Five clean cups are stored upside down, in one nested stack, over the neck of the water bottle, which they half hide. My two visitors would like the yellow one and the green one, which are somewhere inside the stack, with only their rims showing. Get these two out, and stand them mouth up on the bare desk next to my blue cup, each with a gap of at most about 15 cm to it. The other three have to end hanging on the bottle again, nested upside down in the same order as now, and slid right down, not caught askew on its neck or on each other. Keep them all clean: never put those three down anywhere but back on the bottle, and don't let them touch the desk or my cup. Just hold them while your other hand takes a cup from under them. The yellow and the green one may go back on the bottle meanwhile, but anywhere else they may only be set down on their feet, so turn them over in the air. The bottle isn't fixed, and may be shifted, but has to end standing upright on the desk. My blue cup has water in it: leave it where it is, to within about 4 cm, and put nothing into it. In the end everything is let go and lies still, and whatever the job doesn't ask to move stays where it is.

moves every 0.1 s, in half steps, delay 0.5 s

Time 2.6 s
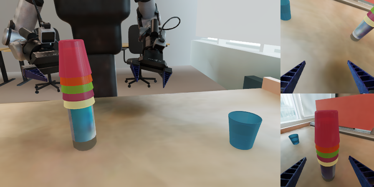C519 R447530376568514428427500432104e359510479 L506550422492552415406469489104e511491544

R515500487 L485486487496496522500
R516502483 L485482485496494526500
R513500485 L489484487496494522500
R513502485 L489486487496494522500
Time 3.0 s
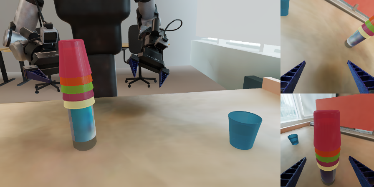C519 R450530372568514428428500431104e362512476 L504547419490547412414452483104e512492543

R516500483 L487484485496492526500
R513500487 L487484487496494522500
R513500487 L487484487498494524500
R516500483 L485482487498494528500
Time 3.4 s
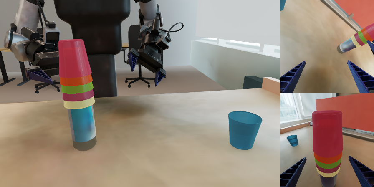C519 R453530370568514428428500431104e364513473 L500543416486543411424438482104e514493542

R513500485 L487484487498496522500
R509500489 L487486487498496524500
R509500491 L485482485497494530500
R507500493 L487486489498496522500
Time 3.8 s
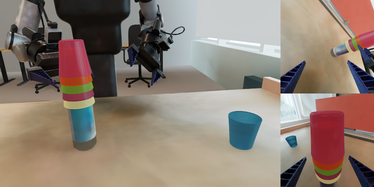C519 R456530367568514428428500431104e367514470 L498540414484538409437425480104e515494541

R502500496500500500460 L485488487498496524500
R500500500500500500460 L483488482497496534500
R502500500500500500460 L489494489498498522500e523506488
R502500500500500500473 L489496491500498520500
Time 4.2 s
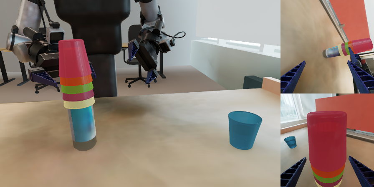C519 R458530365568514428428500431104e369514468 L496537411481534408451415479104e516495540

R500500500500500500473 L483494486499498530500
R500500500500500500473 L482492480499498534500
L481496482501498534500
R500494500 L481494482501498536500
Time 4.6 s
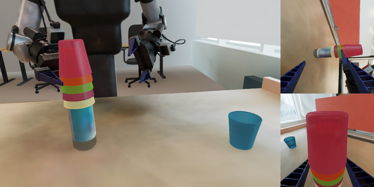C519 R459530364568515428428500431077e370515467 L493534408477528407471407479104e520497537

R500488500 L481496482501500536500
R500476500 L479494482501502534500
R500468498 L479496482501502534500
R498476498 L487498491500500520500
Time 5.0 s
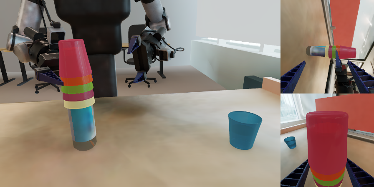C519 R459530364568514428428500431077e370515467 L489533405473522406494402479104e526498532

R498476500 L487498491500502520500
R500472500 L483494486503502530500
R500476498 L487498489502502518500
R498476498 L487498489502502520500
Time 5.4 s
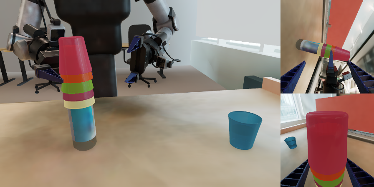C519 R459527364568515429428500431077e370515467 L486531401469515406521405478104e536499525

R498470498 L485496485503502532500
R500474498 L489496489500502520500
R502474500 L487498491500504518500
R500470500 L483496486503504530500
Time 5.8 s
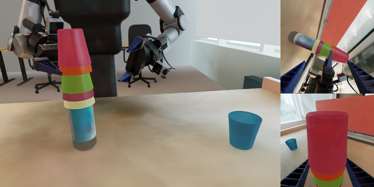C519 R459523364568515429428500431077e371515467 L483530399466511407534409477104e543500516

R500474498 L487496489502504518500
R500474498 L489498491502504518500
R500470498 L485496487503504530500
R500472498 L487498489500504518500
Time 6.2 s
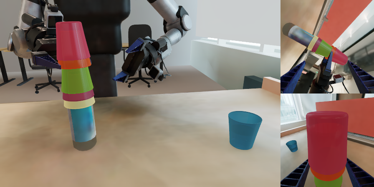C519 R459520364568516429428500431077e371515467 L481530397464506407551418475104e546500509

R498476498 L489498489502504518500
R500472500 L487496487505506531500
R500474498 L489496491502504520500
R500480498 L489498489502504518500
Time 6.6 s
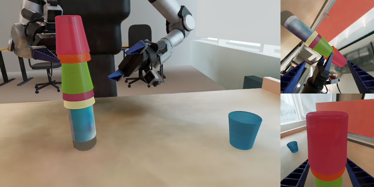C519 R459515364568515429428500431077e372515466 L478528394461500408566430472104e548501503

R498484498 L485496487506506527500
R500484500 L487494489502506520500
R500490500 L489496491502506518500
R500494500e493496493 L487496489504506522500
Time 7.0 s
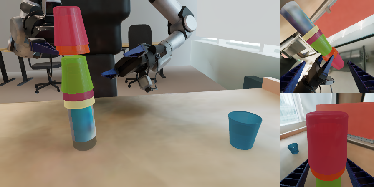C519 R459511364568515429428500431077e372515465 L476527392458496409575442468104e549502496

R500494498e491496493 L487494489504506522500
R500494500 L487496489504506518500
R500496500 L489498491503506516500
L491496491503504516500
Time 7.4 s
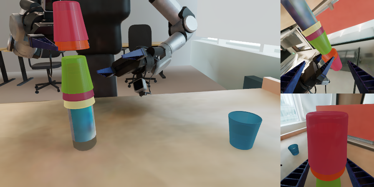C519 R459510364568515429428500431077e372515465 L474527390456492411581455464104e548503492

L491498493503504514500
L494498495501504510500
L494498495501504510500
L493498493503504512500
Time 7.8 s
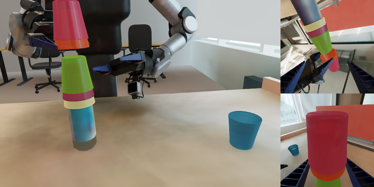C519 R459509364568515429428500431077e371515464 L471526387453487412586471459104e547504487

L491496493503504512500
L493496493503504512500
L493498493503504512500
L494498495501504508500
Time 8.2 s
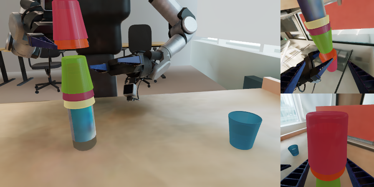C519 R459509364568515428428500431077e371514464 L470525386452485413587479456104e546505484

L494498495501504510500
L492498495503504512500
L491498493503504512500
L493496493503506512500
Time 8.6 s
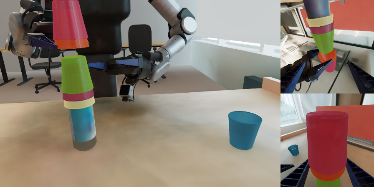C519 R459509364568515428428500431077e371514464 L469525385452482414588489453104e545505481

L494498495501504506500
hold
hold
hold
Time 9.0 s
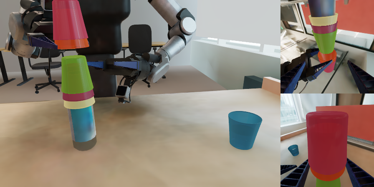C519 R459509364568515428428500431077e371514464 L467524384451480415587497450104e544506479

R455502490500508500490e481496514
R356504471502524498490e438482545
R286500467502536500490e408466568
R321492480500530502490e423464557
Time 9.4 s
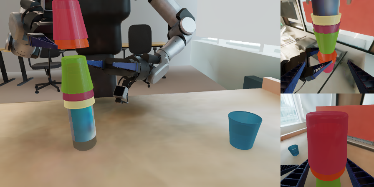C519 R459509364568515428428500431077e368513466 L467524383450479416586500449104e544506478

R422492497498512502490e465482529
R482500500
hold
R498502500
R496504500
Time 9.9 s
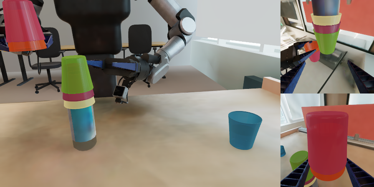C519 R427508359554515417416500446077e359510472 L467524383450479416586500449104e544506478

R496504500
R496502500
hold
hold
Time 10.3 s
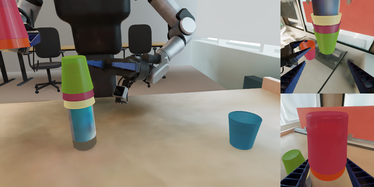C519 R425507359553514417416500446077e356508474 L467524383450479416586500449104e544506477

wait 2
L491500485
L483500468
L474500450
L471502437
L476500452
L478500454
L474502448
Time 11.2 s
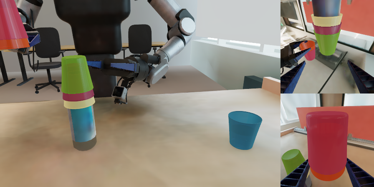C519 R424507359553514416416500446077e356508475 L464524380450479416586500448104e542507475

L478498452
L485500465
L494502481500498500460
L501500494500498500460
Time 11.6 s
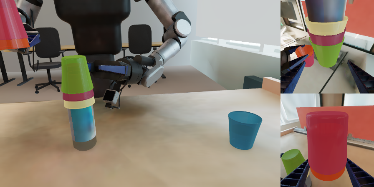C519 R424508359553514416416500446077e356508475 L459525370450479416586500448104e535509468

L504500498500500500460
L502500498500500502479
L502500498500500500484
L502502500502500500485
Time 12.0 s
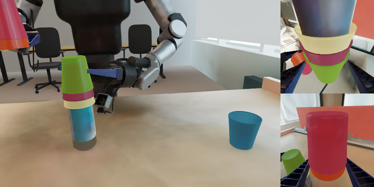C519 R424508359553514416416500446077e356508475 L455524363450479416586500449097e531510463

L502500500502500500485
L502486500
L502472500
L502436500
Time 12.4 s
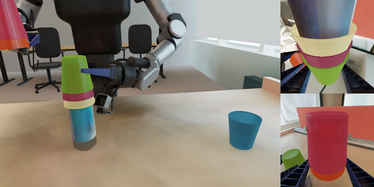C519 R424508359553514416416500446077e356508475 L455524363450479416586499449066e530510463

L500408500
L518400506494498497490
L537414513493494491490
L557454517493492485490
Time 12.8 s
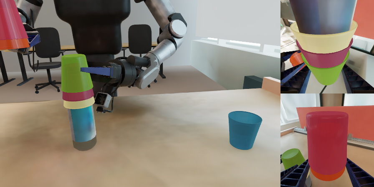C519 R424508359553514416416500446077e356508475 L455523363450480416586500449066e531509464

L566478522491492483490
L570496522492490479490
L541496516495494488490
L541502512497494488490
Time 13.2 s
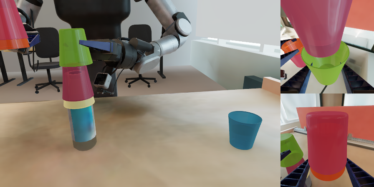C519 R424508359553514416416500446077e356508475 L457507363451480415587496450066e537508469

L557506515495490484490
L571512516496488480490
L563526510503486484490
L558540501509482491490e490512545
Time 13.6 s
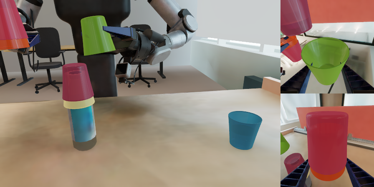C519 R424508359553514416416500446077e356508475 L471503367454481413588482457066e546504478

L552550499513480493490e478520544
L534532499506488497490
L532532497508488499490
L541546494510484495490e469522531
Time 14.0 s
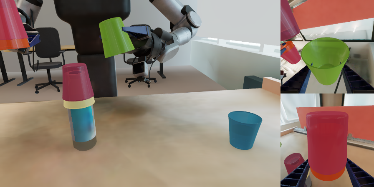C519 R424508359553514416416500446077e356508475 L484505369459485410589470465066e550502484

L549556494514480495490
L532534497508488495490
L528526498505490488490
L533534495504488476490
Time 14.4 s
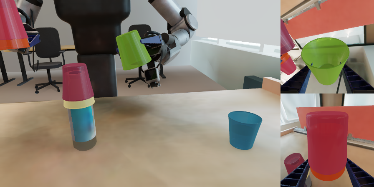C519 R424508359553514416416500446077e356508475 L492513369469493405591469473066e546504491

L528534496503490470490
L520522498499494464490
L516516499499496462490
L518518500499496462490
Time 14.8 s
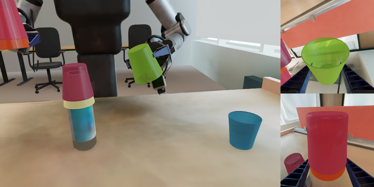C519 R424508359553514416416500446077e356508475 L499522368479500402591464480066e540509496

L520516498499494464490e457516514
L518516498499496462490
L516516499499496462490
L518518498501496462490e419524511
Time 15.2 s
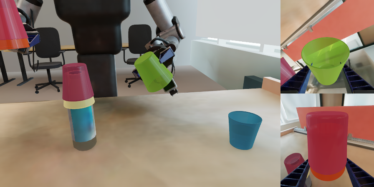C519 R424508359553514416416500446077e356508475 L504528367485506401579441485066e534512499

L514518499503498464490e415524511
L528520500503494464490e468506503
L520514498501498460490
L514516497503498462490
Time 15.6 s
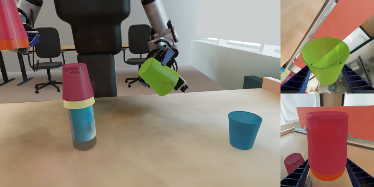C519 R424508359553514416416500446077e356508475 L508531367490508401559420488066e525515502

L518516498503498462490
L516514497503498462490e498500496
L516516497503500462490e502500496
L512514497503502462490
